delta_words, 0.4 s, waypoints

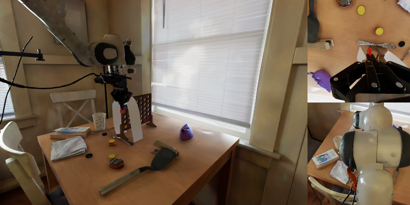R -160 206 763, 7 99 9, -87 2 50, 6. Camera 429, 0 23 97, 100 0 0

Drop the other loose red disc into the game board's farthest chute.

R right 72 up 70 away 145 tipaway 17 cw 6 tipright 12 close 6
